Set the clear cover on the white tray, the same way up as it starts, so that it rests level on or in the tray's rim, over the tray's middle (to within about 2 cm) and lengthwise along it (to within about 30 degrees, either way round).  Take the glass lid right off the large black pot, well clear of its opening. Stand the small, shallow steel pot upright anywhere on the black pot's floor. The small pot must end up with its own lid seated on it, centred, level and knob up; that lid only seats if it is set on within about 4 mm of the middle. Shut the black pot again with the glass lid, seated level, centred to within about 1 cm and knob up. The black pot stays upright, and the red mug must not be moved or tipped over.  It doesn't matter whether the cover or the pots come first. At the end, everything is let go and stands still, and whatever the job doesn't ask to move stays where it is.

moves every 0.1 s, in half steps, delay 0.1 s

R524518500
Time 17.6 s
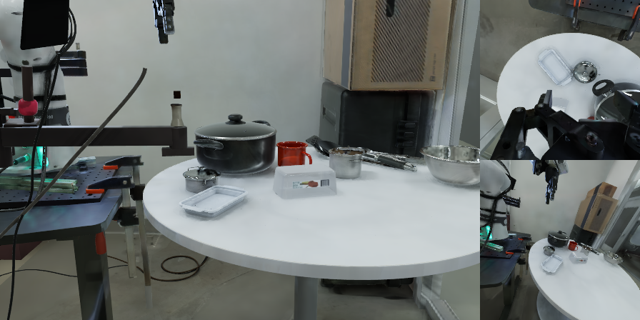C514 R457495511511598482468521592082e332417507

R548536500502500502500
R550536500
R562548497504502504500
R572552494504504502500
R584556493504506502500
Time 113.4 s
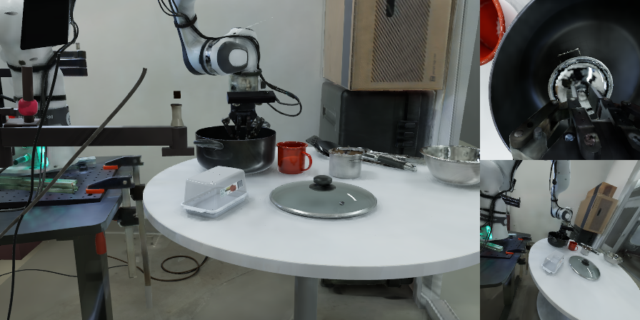C514 R501572574499600500401499484018e438427519

R498498498500500500524
R498498498500500500515
R498498498500500500506
hold
hold
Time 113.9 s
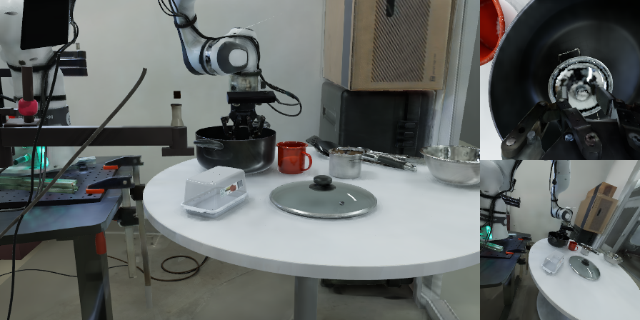C514 R501572574499600500401499484042e438427519

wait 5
R496482496500500500528
R492464497500500500528
R492430495500500500525
R489398493500500500516
R503376466498500502507
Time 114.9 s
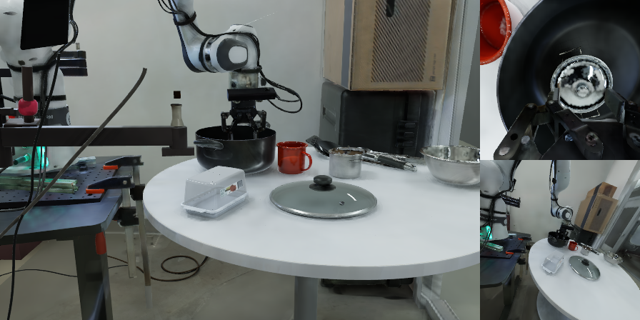C514 R502569575501600501401501484067e436425518

R515368438
R525398418
R528434411
R529466413499498506500
R513488445501498508500
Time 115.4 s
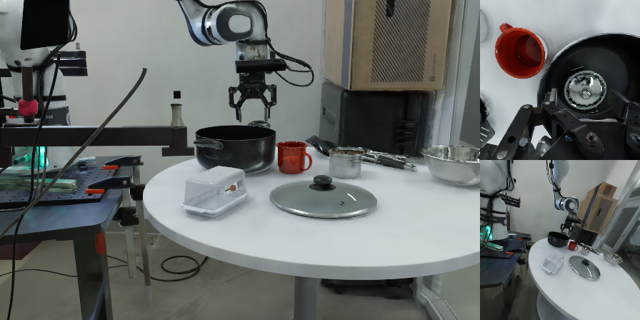C514 R509551563503600499401503485070e426416514

R515494446503498508500
R523494444503498508500
R534494433503498508500
R530494449503498508500
R536498449503498508500
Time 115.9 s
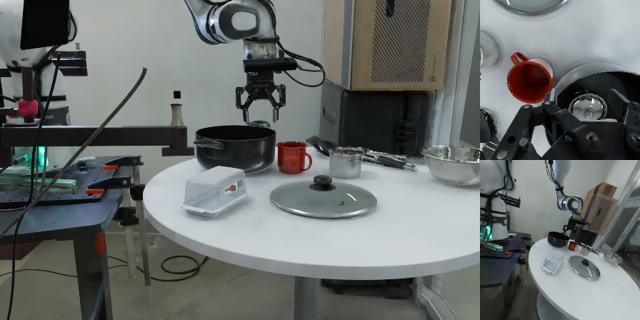C514 R514550550503600499401503485070e426416510

R538504449503498508500
R545508440503498508500
R536508455503498508500
R540514450505498508500
R542518448505498508500
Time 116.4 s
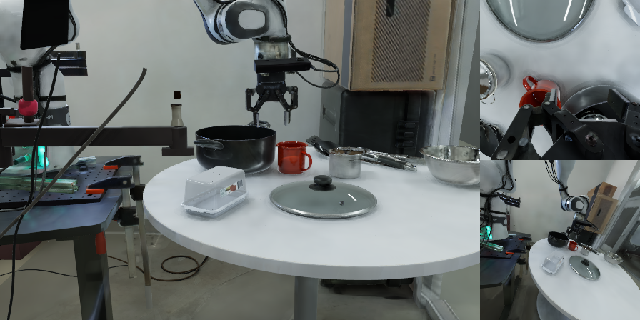C514 R521550537503600499401503485070e428418506

R549522438503498508500
R538518453503498508500
R542522450503498508500
R544524448503498508500
R551526437503498508500
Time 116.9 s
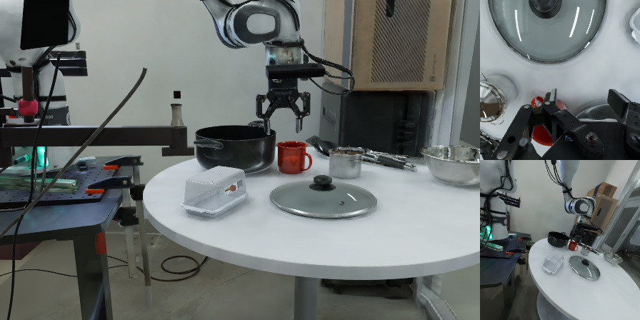C514 R528553526503600499401503485070e432421502

R542522450503498506500
R544524448503498506500
R545526444503496506500
R550528433503496506500
R542522448501496506500
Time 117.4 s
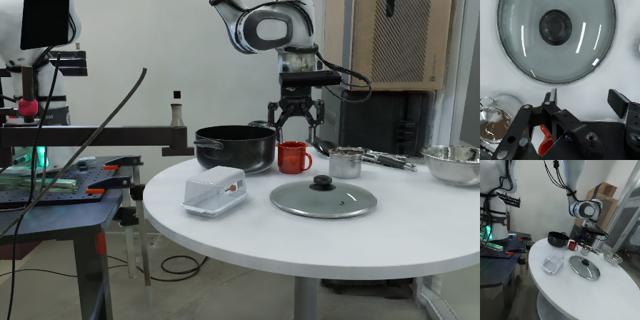C514 R535557514503600499401503485070e436426498

R542524446501496506500
R540524450501496508500
R540522450501496506500
R538522453501496506500
R533520463503496506500
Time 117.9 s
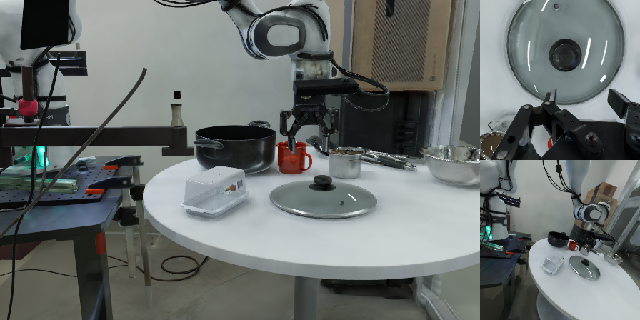C514 R541560503502600499401502485070e440431494

R527518470503496506500
R522514476501498506500
R518512480501498506500
R517510484501496506500
R515510485501496506500
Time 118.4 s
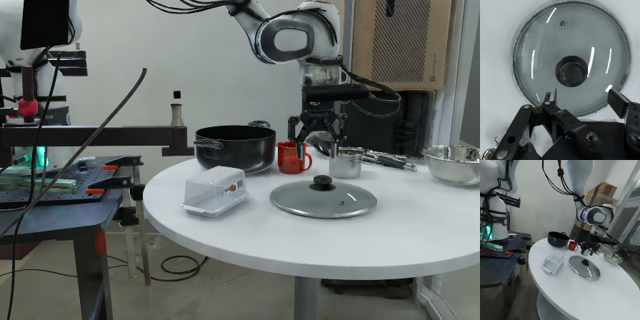C514 R545562497502600500401502486070e443435492

R515510485501496506500
R515510483501496506500
R511510487501496506500
R507508491501496506500
R506506495501496506500
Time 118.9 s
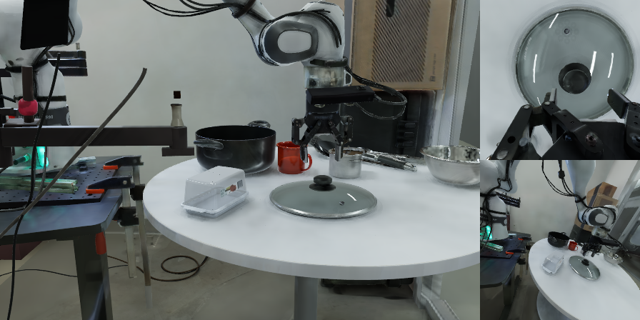C514 R547563495502600500401502485070e444437491

R504504498501496506500
R504504500501498506500
R504504502
R504504504
R503502506
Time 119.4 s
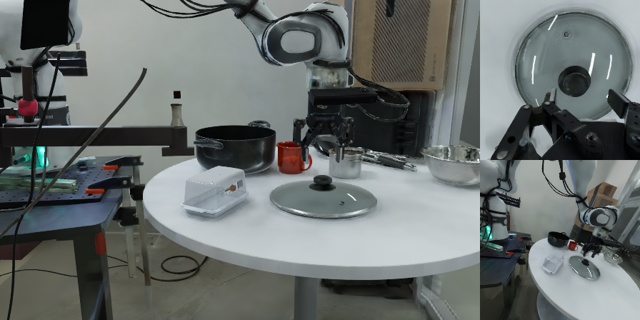C514 R547564494500600499401500484070e444438490

R503500506
R501498506
R498498504
Re497500492
hold
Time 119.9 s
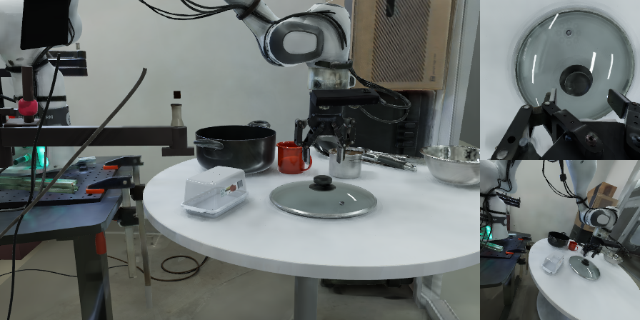C514 R547564494500600499401500484070e445439491

hold
hold
R498500496
R498502496
hold
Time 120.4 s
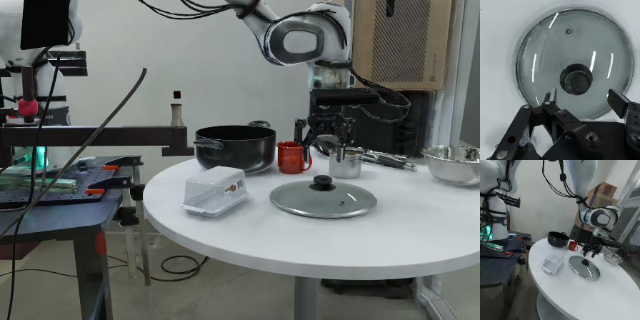C514 R547564494500600500401500484070e445439490

hold
hold
hold
hold
hold
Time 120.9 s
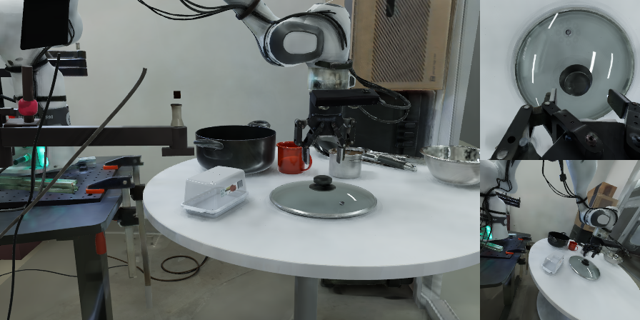C514 R547564494500600500401500484070e445439489

hold
R502516502
R504530502
R506542503
R510540503
R514534501
R518528500
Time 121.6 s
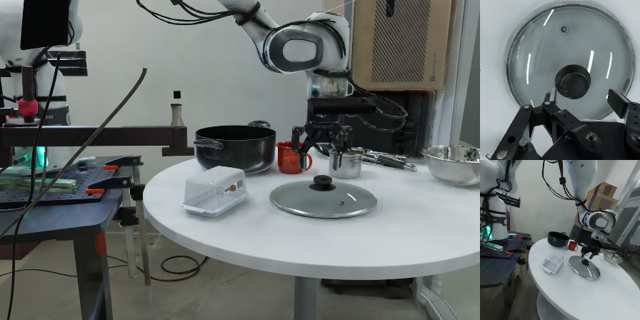C514 R545569495497600500401497484070e446441489

R520524498
R520522496
R520524496
R520524494499500494500
R520522494499500494500
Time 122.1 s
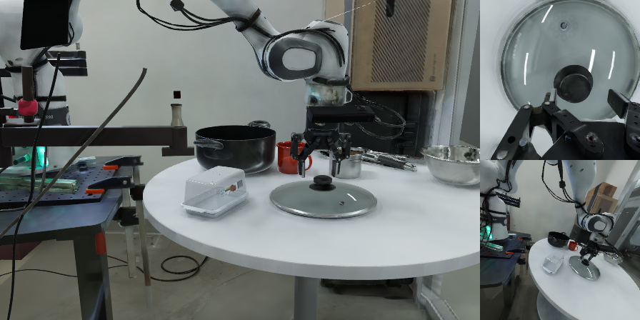C514 R545573496497600501401497484070e447443488

R520516494497500494500
R519510492497498494500
R519506492497498494500
R519504492497500494500
R519504492497500494500
